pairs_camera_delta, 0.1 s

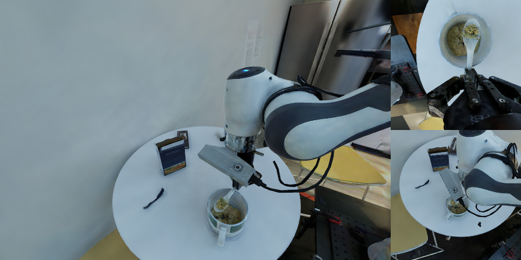R 131 172 495, 9 84 53, -70 -33 63, 10. Camera 532, -3 -84 -53

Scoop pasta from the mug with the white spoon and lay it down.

position x=+16 y=-5 z=-1 rotation rx=-7.8 ry=-5.5 rz=+9.2 grip=-10
